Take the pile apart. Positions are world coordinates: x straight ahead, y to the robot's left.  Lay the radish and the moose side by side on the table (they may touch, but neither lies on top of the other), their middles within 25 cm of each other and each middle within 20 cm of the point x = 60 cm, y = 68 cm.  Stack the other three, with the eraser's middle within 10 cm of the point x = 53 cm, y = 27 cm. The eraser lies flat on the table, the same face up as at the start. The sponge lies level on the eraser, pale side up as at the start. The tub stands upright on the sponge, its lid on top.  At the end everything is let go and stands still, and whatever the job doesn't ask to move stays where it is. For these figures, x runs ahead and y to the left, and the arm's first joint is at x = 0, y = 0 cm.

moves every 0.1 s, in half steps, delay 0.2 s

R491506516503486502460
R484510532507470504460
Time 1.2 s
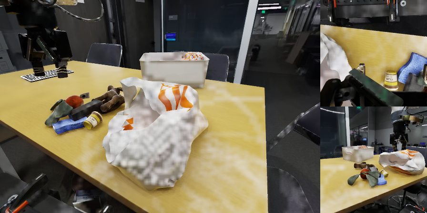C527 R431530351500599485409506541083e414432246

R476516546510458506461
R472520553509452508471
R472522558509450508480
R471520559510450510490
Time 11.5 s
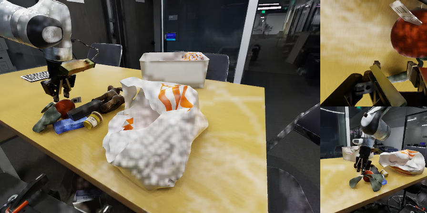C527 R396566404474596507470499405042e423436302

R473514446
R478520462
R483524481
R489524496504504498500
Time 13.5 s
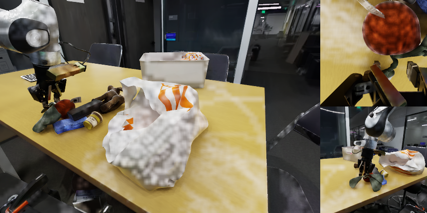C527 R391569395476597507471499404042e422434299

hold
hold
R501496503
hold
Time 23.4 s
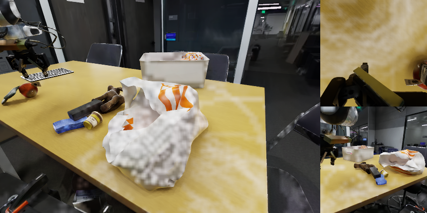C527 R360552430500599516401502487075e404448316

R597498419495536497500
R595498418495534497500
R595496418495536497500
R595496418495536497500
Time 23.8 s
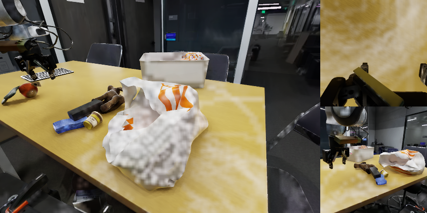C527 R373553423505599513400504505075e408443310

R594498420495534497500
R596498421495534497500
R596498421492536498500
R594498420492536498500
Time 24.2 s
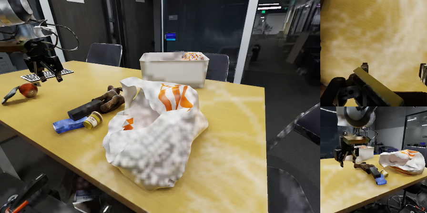C527 R386553416509599510403507522075e412439305

R593498417492536498500
R594498415492536498500
R591496413492534498500
R587496416490532497500
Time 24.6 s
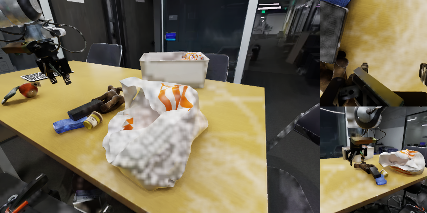C527 R399554410512599507408508539075e416436301

R577496422490530497500
R564496428492526498500
R553496436494522499500
R540496442494516499500
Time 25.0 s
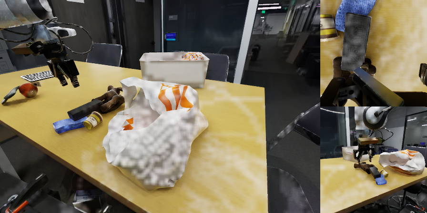C527 R412554403514599503416511553075e419434297

R533494445494514499500
R529494450494512499500
R525494452494510499500
R524496454493510501500
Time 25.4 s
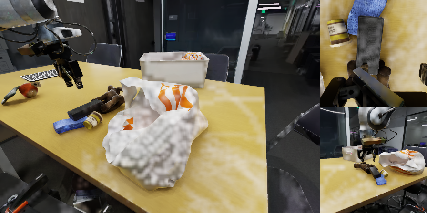C527 R417554400515599501420512559075e421433295

R524496454493510501500
R526496455493510501500
R523496456493508501500
R517496459494506499500
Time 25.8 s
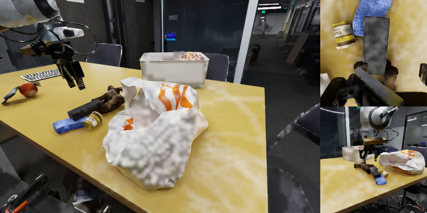C527 R420554398516599500423512563075e422432294

R510494462496504500500
R505494464
R505494464
R504494465
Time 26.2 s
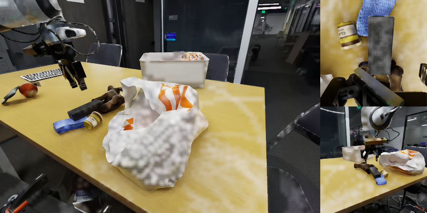C527 R422555397516599499425513564075e423432293

R503494470
R503496479
R501498489
R500500496
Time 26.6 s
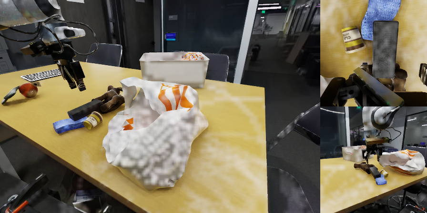C527 R422554394516599498425514565075e423432291

hold
R500502504
R500502504
R500502504
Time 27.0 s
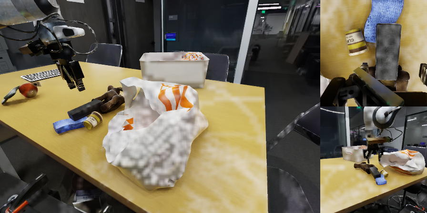C527 R422554392516599497425514565075e424431290

R500502504
R500502504
R498502503
R498502503
R500502504
R500502504
R500502504
R500502504
R500502504
R500502504
R500500504
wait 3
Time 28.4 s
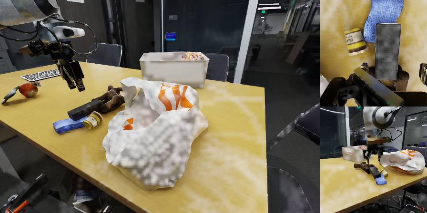C527 R422554393516599497425514565075e424431290

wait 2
R504522498
R508544498
R513566498
R512578500
R512576500
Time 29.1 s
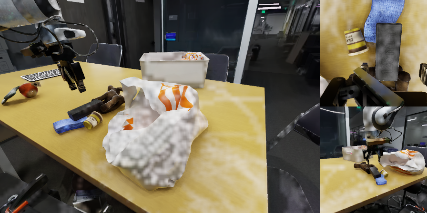C527 R423556393516599496425515565075e423432292

R507556499
R505544498
R503536499
R502532497
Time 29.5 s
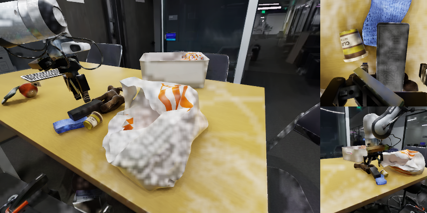C527 R425566393517598495426516565075e422434298

R500528496
R500526496
R500524496
R500524496
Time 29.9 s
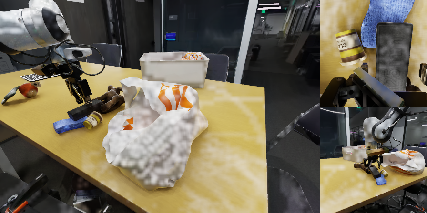C527 R426570393517598496426516565075e421435300

R500524496
R499518497
R499512497
R499508497
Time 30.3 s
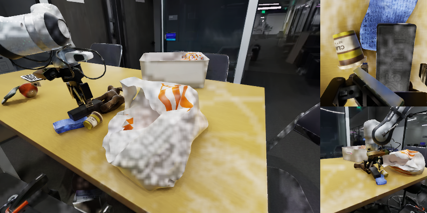C527 R426573393517598496426516565075e421436302

R497504498
R497504498
R498502496
R498502495
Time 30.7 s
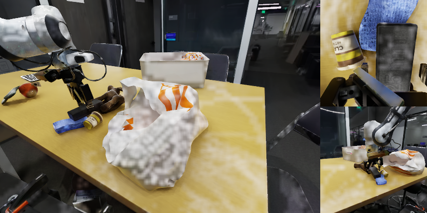C527 R426574393517598496426515565075e420436303

R498498496
R498496496
R497494498
R497494498
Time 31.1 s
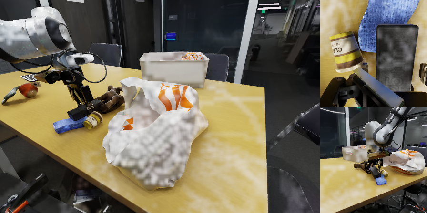C527 R426575393517599497425514565075e421436303

R498494496
R499496497
R499496497
hold
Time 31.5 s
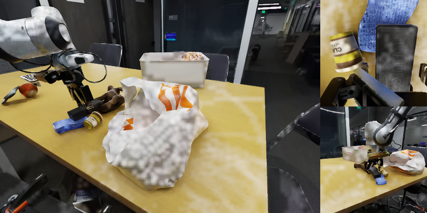C527 R426575393516599497425514565075e421436302

hold
hold
hold
hold
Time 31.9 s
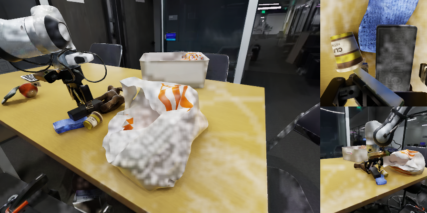C527 R426574392516599498425513565075e421436302

R501500498498498499460
R500500500498498499460
R500500500498498499460
R500500500498500499460
R500500500498500499460
